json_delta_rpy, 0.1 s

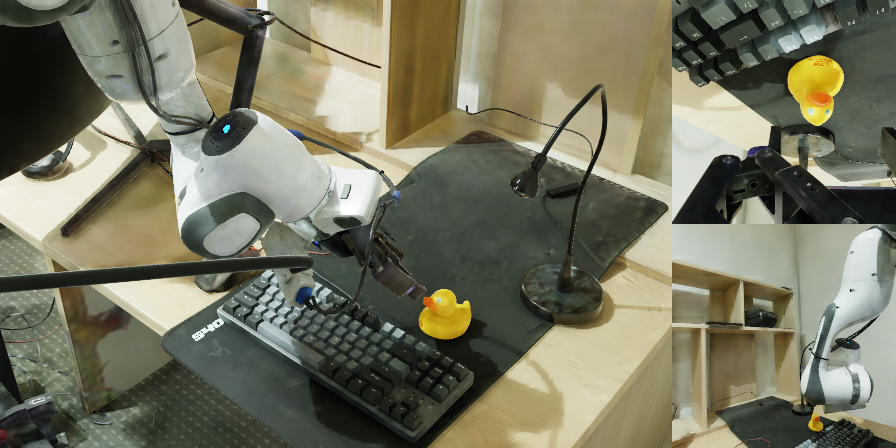R 637 -113 114, 60 -27 -75, 41 91 0, 72. Camera -32 -697 814, 56 60 -57, 73 -68 0

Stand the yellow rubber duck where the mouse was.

{"arm": {"position": {"x": -0.3, "y": 0.0, "z": -0.2}}}
